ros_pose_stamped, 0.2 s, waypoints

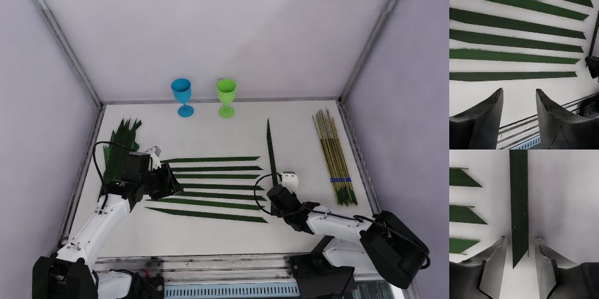R 221 -224 18, 68 -9 -73, -13 -99 0, 31. L 274 141 150, 45 -48 -76, -6 -86 51, 36. Camera -132 26 985, 54 -7 -84, -14 -99 -1
right_pose: {position: {x: 0.2210, y: -0.2240, z: 0.0184}, orientation: {x: 0.928, y: -0.061, z: 0.367, w: 0.025}}
right_gripper: {position: 0.0313}
left_pose: {position: {x: 0.2741, y: 0.1412, z: 0.1496}, orientation: {x: 0.937, y: 0.033, z: 0.230, w: 0.263}}
left_gripper: {position: 0.0357}

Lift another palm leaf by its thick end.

right_pose: {position: {x: 0.2128, y: -0.2249, z: 0.0104}, orientation: {x: 0.937, y: -0.051, z: 0.344, w: 0.026}}
right_gripper: {position: 0.0166}
left_pose: {position: {x: 0.2735, y: 0.1414, z: 0.1496}, orientation: {x: 0.937, y: 0.033, z: 0.230, w: 0.263}}
